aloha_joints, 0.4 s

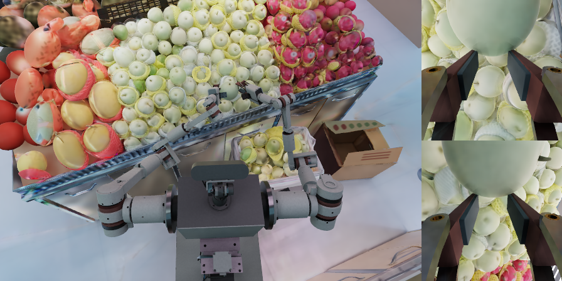R joints 143 -82 -102 -95 31 86 -102, 674 -140 1150, 75 42 -52, 39 36 85, 34. L joints -135 -108 147 -93 4 100 28, 641 -28 1147, 69 -19 -70, -72 -8 -69, 34. Camera -199 24 2222, 46 0 -89, -3 -100 -2
[-2.357, -1.891, 2.572, -1.631, 0.070, 1.742, 0.497, 0.44, 2.501, -1.433, -1.777, -1.651, 0.541, 1.503, -1.776, 0.43]

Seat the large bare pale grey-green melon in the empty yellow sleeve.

[-2.436, -1.846, 2.519, -1.618, -0.009, 1.721, 0.539, 0.43, 2.592, -1.502, -1.787, -1.551, 0.502, 1.501, -1.778, 0.44]
